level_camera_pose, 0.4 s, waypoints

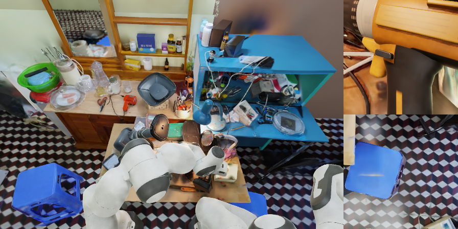R 692 803 169, 0 100 -1, 100 0 4, 23. L 243 1046 387, 0 100 1, 97 0 -24, 64. Camera 1149, 1 78 63, 100 -2 0
R673701292500600499600500504023 L561761347500600501597500476064

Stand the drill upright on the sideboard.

R673701292500600499600500504024 L563768349500600501597500475066
